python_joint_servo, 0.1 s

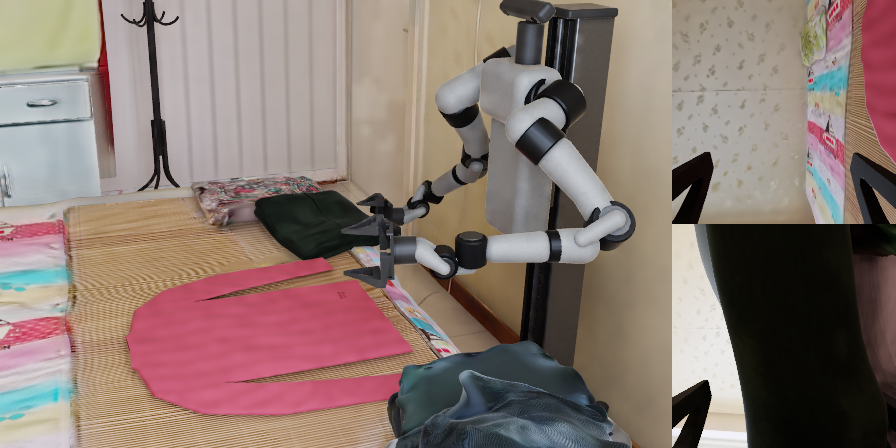R joints 34 32 46 -59 83 51 -73, 191 -520 18, 100 -2 7, 7 -1 -100, 89. L joints 24 51 7 -130 -51 -5 -1, 493 215 251, 93 -36 -5, -5 2 -100, 87. Camera 1014 1651 910, -30 -88 -36, -95 33 0
right.servo_j([0.600, 0.565, 0.803, -1.024, 1.447, 0.888, -1.277])
right.gripper.move(0.089)
left.servo_j([0.413, 0.891, 0.121, -2.268, -0.881, -0.082, -0.019])
left.gripper.move(0.087)

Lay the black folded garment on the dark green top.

right.servo_j([0.587, 0.562, 0.804, -1.032, 1.449, 0.893, -1.262])
right.gripper.move(0.087)
left.gripper.move(0.088)
